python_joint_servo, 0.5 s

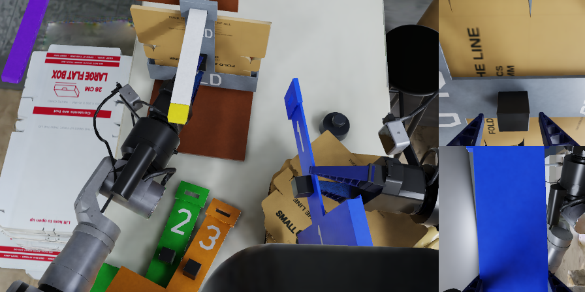R joints -12 -58 24 -99 -157 61 -108, 308 -90 286, 20 98 7, -1 7 -100, 54. L joints -24 17 -21 -67 5 -12 -17, 574 92 138, 93 -37 -6, 6 -1 100, 49. Camera 121 38 891, 36 1 -93, 3 -100 0
right.servo_j([-0.203, -1.016, 0.424, -1.721, -2.737, 1.059, -1.887])
right.gripper.move(0.054)
left.servo_j([-0.411, 0.294, -0.366, -1.173, 0.084, -0.217, -0.290])
left.gripper.move(0.049)

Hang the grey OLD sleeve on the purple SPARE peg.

right.gripper.move(0.035)
left.servo_j([-0.435, 0.288, -0.362, -1.141, 0.085, -0.229, -0.290])
left.gripper.move(0.050)
